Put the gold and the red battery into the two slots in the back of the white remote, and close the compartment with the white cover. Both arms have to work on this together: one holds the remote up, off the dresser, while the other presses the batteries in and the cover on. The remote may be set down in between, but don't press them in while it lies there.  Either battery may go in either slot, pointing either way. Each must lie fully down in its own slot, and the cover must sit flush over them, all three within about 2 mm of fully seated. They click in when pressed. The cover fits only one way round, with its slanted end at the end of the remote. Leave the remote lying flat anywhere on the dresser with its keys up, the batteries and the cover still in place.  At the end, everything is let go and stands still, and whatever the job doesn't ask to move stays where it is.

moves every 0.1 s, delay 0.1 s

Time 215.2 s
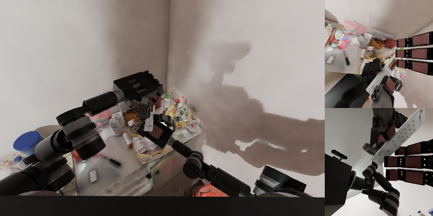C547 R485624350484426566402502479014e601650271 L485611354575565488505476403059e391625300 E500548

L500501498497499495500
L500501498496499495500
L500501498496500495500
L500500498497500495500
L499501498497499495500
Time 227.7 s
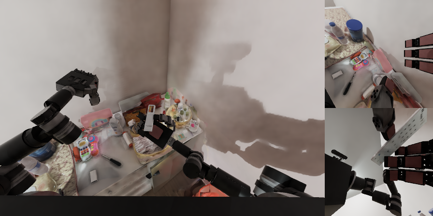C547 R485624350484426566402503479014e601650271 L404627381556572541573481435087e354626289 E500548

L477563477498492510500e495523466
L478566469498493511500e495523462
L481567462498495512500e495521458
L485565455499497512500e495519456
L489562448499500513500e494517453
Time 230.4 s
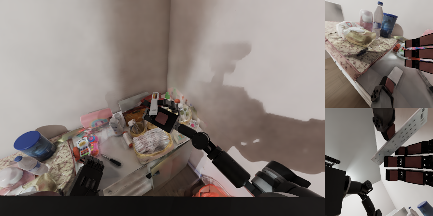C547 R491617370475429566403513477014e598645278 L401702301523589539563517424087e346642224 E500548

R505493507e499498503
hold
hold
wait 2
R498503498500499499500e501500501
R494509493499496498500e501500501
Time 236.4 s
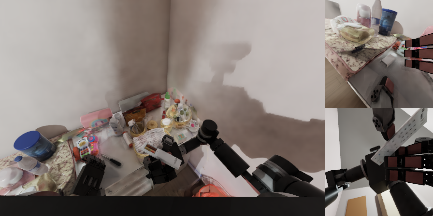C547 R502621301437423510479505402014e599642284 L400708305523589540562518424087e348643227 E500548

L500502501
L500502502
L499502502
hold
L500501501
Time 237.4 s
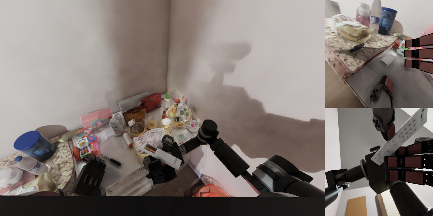C547 R502621301437423510479505402014e599642284 L400709306523589540562518424087e348643228 E500548

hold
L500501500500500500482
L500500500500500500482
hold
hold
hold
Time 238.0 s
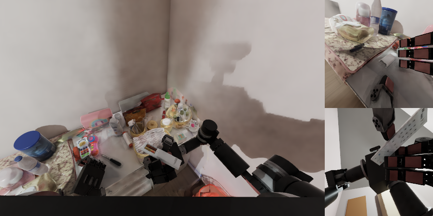C547 R502621301437423510479505402014e599642284 L400709306523589540562518424068e348643228 E500548

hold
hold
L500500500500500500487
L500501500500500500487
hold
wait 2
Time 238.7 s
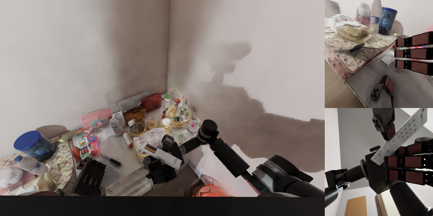C547 R502621301437423510479505402014e599642284 L400710306523589540562518424055e348643227 E500548

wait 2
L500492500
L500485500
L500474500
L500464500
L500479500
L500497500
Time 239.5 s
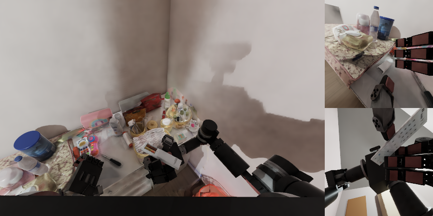C547 R502621301437423510479505402014e599642284 L400698306523589540562518424055e344641226 E500548

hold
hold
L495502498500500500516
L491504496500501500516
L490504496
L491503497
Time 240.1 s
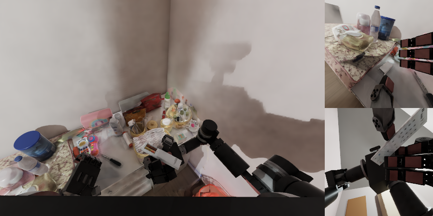C547 R502621301437423510479505402014e599642284 L397698305523589540562518423070e342639225 E500548

L492503497
L493503497
L494503498
L495503498500501500515
L495502498500501500515
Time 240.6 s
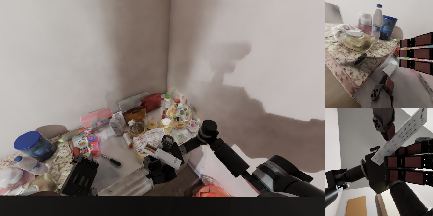C547 R502621301437423510479505402014e599642284 L394700303524589540561518423076e339637225 E500548

L495502498
L495502498
L496502498
L496502499
L497501499
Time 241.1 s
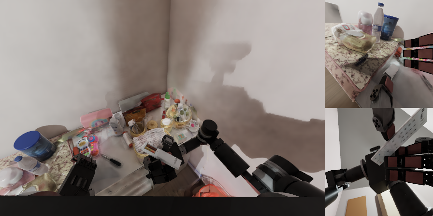C547 R502621301437423510479505402014e599642284 L391701302524589540561518423084e337636224 E500548

L497501499
L497502499
L498501499
L498501499
L498501499
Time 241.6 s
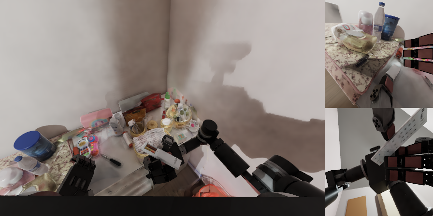C547 R502621301437423510479505402014e599642284 L390701302524589540561518423084e336635224 E500548

L498501499
L498501499
L498501499
L498501499
L498501499
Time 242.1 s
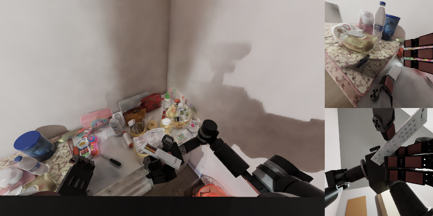C547 R502621301437423510479505402014e599642284 L389702301524589540561518423084e336635224 E500548

L498501499499501500500
L498501499
L498501499
hold
hold
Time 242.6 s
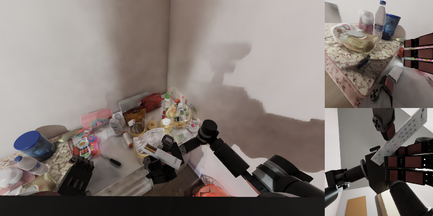C547 R502621301437423510479505402014e599642284 L388702301524589539560517422084e334634224 E500548

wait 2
L499501501
L499502502
L499502502
hold
L500501501
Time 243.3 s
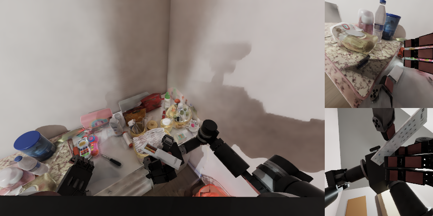C547 R502621301437423510479505402014e599642284 L387703301524589539560517422084e334634224 E500548

L499502502
L499502502
L499502501
L500502501
L500501502
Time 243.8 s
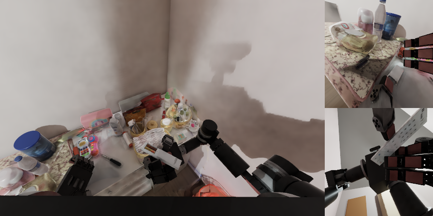C547 R502621301437423510479505402014e599642284 L387704302524589539560517422084e334634225 E500548

L499501502
hold
L500502501
L500502501501500499500
L499502502
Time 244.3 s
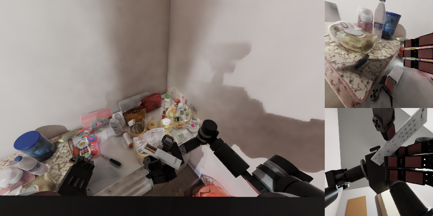C547 R502621301437423510479505402014e599642284 L387704303524589539560517422084e335634225 E500548

L499502502
L499501501
L499502501
L499502502
L500501502
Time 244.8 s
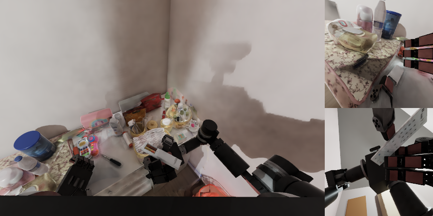C547 R502621301437423510479505402014e599642284 L386705304525589539560518422084e335634226 E500548

L500502501
L499502501
L499502502
hold
L500501501500501500500
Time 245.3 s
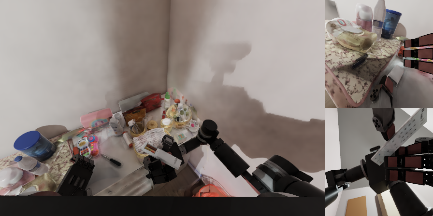C547 R502621301437423510479505402014e599642284 L386706304525589539560518422084e335634226 E500548

L500501501
L499501502
L499502502
L499502501
L499502501
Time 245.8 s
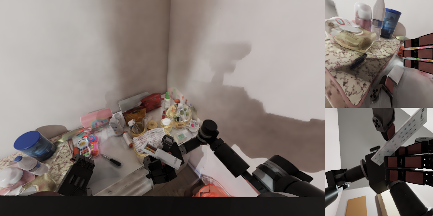C547 R502621301437423510479505402014e599642284 L386707305525589539560518422084e334634227 E500548

L500502502
L500502502
L499501501
L499501501
L500502502
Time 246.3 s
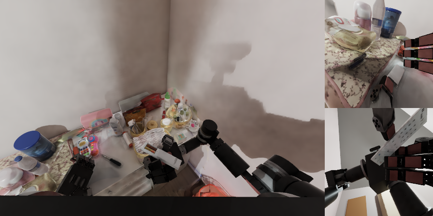C547 R502621301437423510479505402014e599642284 L385708306525589539560518422084e335634227 E500548

L500502502
L500502501
L500502501
L500502502
hold
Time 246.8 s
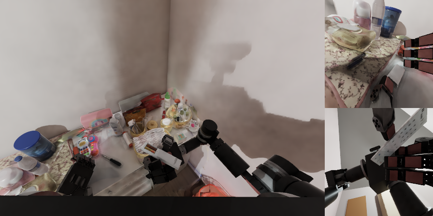C547 R502621301437423510479505402014e599642284 L385709306525589539560518422084e335634228 E500548

L499501501
L499501501
L500502501
L500502501
L500501501
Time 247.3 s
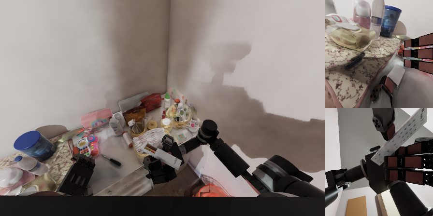C547 R502621301437423510479505402014e599642284 L385709307525589539560518422084e335635228 E500548

L500500500
hold
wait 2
L500500500500500500485
L500500500500500500485
hold
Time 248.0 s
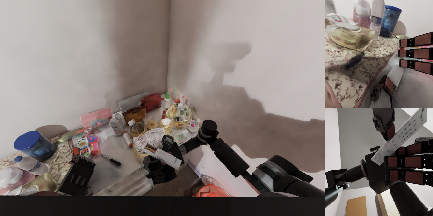C547 R502621301437423510479505402014e599642284 L385710307525589539560518422069e335635228 E500548

hold
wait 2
L500500500500500500486
L500500500500500500486
hold
hold
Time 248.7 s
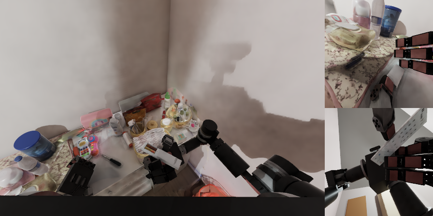C547 R502621301437423510479505402014e599642284 L385710307525589539560518422055e335634228 E500548

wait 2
L500493500
L500485500
L500473500
L500464500
L500479500
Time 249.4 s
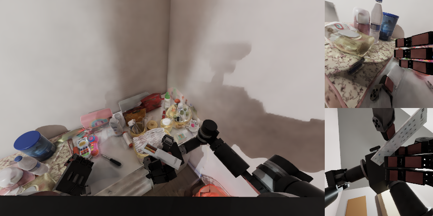C547 R502621301437423510479505402014e599642284 L385700307525589539559518422055e332632227 E500548

L499497500
hold
hold
hold
L502499503e500501501
L509497510501502498500e501501505
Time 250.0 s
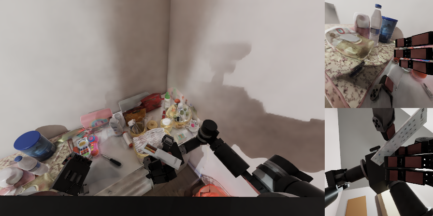C547 R502621301437423510479505402014e599642284 L385697307525589539560518422055e331631227 E500548

L518493520502504495500e501502510
L526489530502506493500e502503515
L534484537503508492500e503503520
L540477542504510491500e504504524
L547470546504512490500e504503528
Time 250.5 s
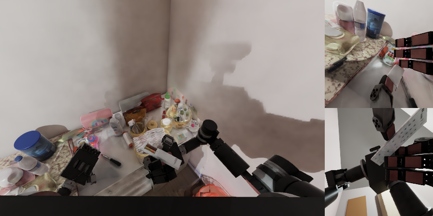C547 R502621301437423510479505402014e599642284 L399692322540583538552514416055e332632235 E500548

L551463548505514490500e505502532
L554456546505516490500e505500535
L556448542505517491500e506498537
L558442537506518492500e507496540
L557438531506519494500e507492542
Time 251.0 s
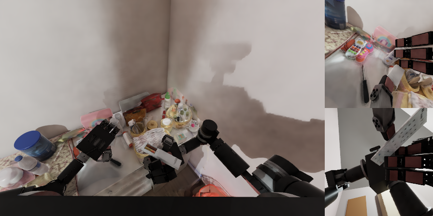C547 R502621301437423510479505402014e599642284 L430669345566570527526513404055e334632253 E500548

L555434523505520496500e507489543
L552433514505521497500e506486542
L547435506505520499500e506483541
L540438499506519502500e507480540
L535442492505519504500e506477538
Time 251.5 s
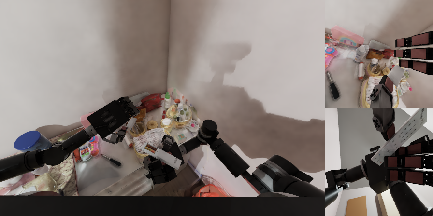C547 R502621301437423510479505402014e599642284 L459634353576565504487520403055e338624275 E500548

L527447489505518507500e506475536
L522452485505516507500e506473534
L516459483505514508500e505472531
L511469480503512509500e507475527
L503468488507509511500e507473525
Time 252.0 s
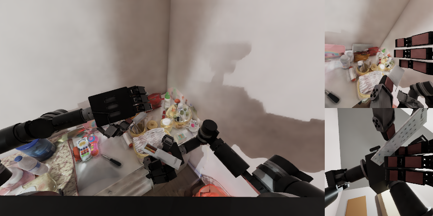C547 R502621301437423510479505402014e599642284 L472612344566573485457522412055e340612292 E500548

L501473487506508510500e506474521
L499480488504507509500e505477517
L498485490503505508500e504480514
L498488492503503506500e503484511
L498491495503502504500e502488507
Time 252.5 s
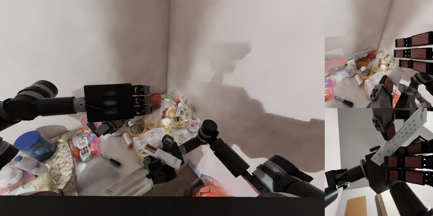C547 R502621301437423510479505402014e599642284 L472599337548586484440518422055e343599303 E500548

L498495498502501503500e501494504
L499498500e501498502
hold
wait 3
L505502497500507500500
L510504495500515500500
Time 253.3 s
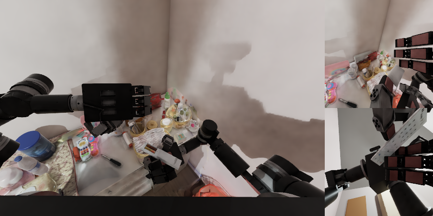C547 R502621301437423510479505402014e599642284 L471597336544589485436519425055e345597305 E500548

L508505495497511499500
L509505494497510499500
L511505495499514500500
L508503496498511499500
L508503495499511499500
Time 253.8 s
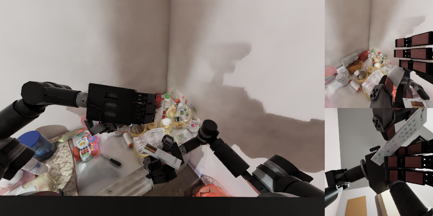C547 R502621301437423510479505402014e599642284 L476599333539589474420518443055e353607305 E500548

L511505494500514500500
L509503496499510500500
L508503497499511500500
L510504496500515500500
L508502496499510500500
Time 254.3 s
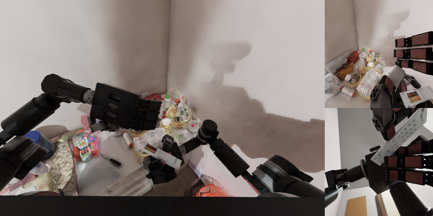C547 R502621301437423510479505402014e599642284 L481602331531588466409518464055e363609307 E500548

L508503496499510500500
L510504496500513500500
L509503496499511500500
L508503497499510500500
L508503497500510500500
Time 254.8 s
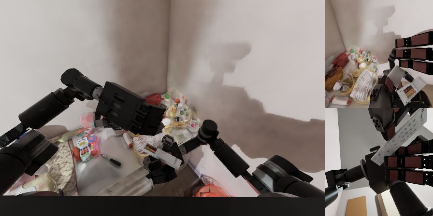C547 R502621301437423510479505402014e599642284 L485603329524588459403518482055e372607311 E500548

L507503497500509500500
L506502497500508500500
L506502497500507500500
L505502498500507500500
L505502498500506500500
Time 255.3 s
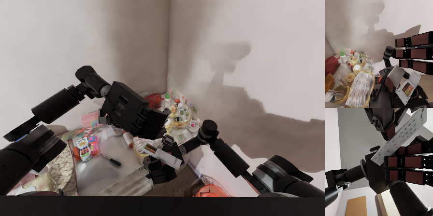C547 R502621301437423510479505402014e599642284 L489605327517588456402519499055e381603315 E500548

L505502498500505500500
L504501498500505500500
L504501498500505500500
L503501499500504500500
L502501499499503500500
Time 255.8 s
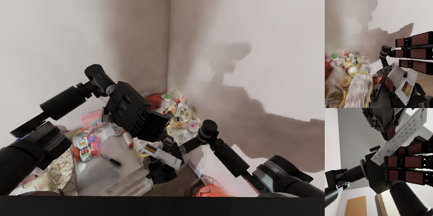C547 R502621301437423510479505402014e599642284 L491605326512588455402519511055e388600316 E500548

L502501499500503500500
L503501499500503501500
L503501499500503501500
L502501499500503500500
L502501499
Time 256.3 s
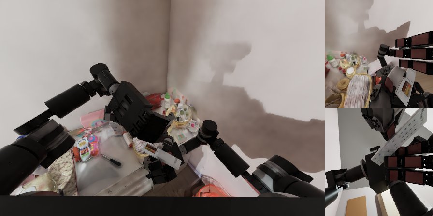C547 R502621301437423510479505402014e599642284 L492606326509588454403518516055e393598317 E500548

L502501499500502500500
L502501499500503500500
L503501499500503500500
L502501499500503500500
L502501499500503500500
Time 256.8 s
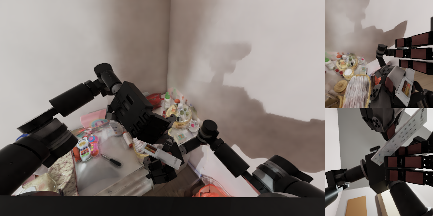C547 R502621301437423510479505402014e599642284 L493606325507588453404519521055e396596318 E500548

L502501500500503500500
L502501500
hold
hold
hold
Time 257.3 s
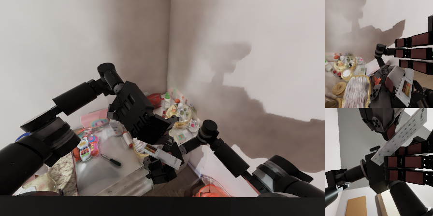C547 R502621301437423510479505402014e599642284 L494607325505588453405519524055e399595318 E500548

hold
L500501494
L499501490
L498502490500499501500
L498502492
L498501493
L499501493500499500500
